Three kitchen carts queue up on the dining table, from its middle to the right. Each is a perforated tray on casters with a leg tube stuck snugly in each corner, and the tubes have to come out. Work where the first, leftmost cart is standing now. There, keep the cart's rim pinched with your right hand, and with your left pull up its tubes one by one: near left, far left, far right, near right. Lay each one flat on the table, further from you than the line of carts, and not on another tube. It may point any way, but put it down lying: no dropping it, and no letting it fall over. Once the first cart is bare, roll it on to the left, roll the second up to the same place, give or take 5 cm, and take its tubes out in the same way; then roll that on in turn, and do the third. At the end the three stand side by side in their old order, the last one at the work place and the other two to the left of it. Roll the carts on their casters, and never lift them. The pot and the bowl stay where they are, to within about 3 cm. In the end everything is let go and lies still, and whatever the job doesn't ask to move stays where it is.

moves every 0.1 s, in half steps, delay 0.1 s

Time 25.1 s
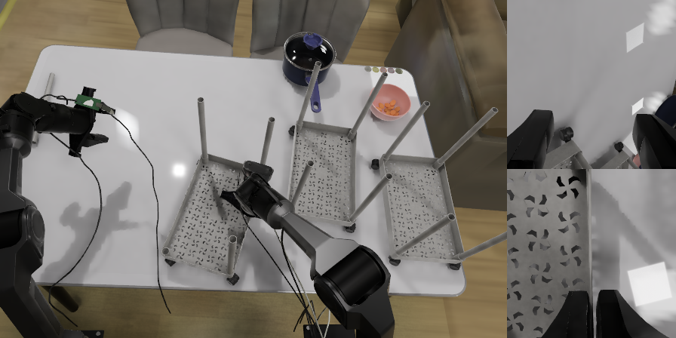C561 R523716340509597523596498473002 L436688382547577543528441576050

R506510494 L579486479476488467500
R506510494 L583484479476488465500
R506510494 L587482476474486464500
R506510494 L575486479476488467500
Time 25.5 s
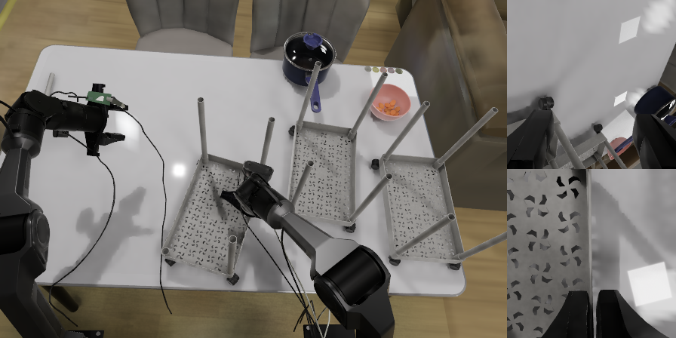C561 R523716340509597523596498473002 L447683381554573542512444582050

R506510494 L579482477474488466500
R506510494 L585478476471488462500
R506510494 L573486479476492465500
R506510494 L579482477474492464500
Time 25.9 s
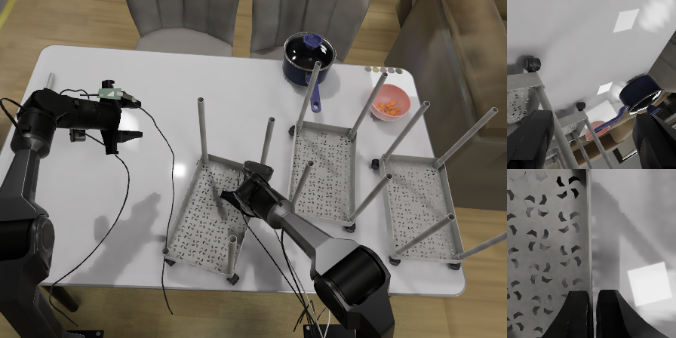C561 R523716340509597523596498473002 L457677380560568542495451587050

R506510494 L583478477469490460500
R506510494 L571486479474492468500
R506510494 L575480477472492464500
R506510494 L579474479469490460500
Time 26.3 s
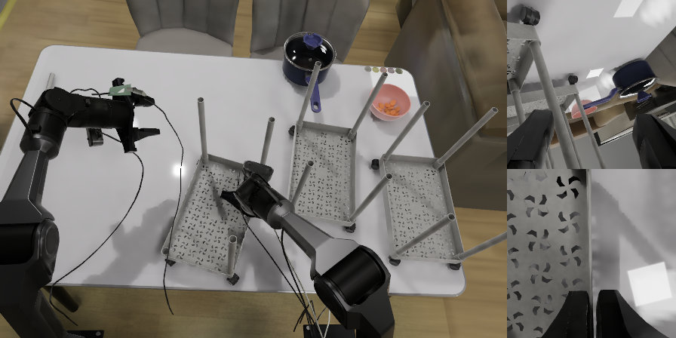C561 R523716340509597523596498473002 L466671379567562541482460590050

R506510494 L587468478465486454500
R506510494 L589466478463486452500
R506510494 L583466483463486450500
R506510494 L577468485461486450500
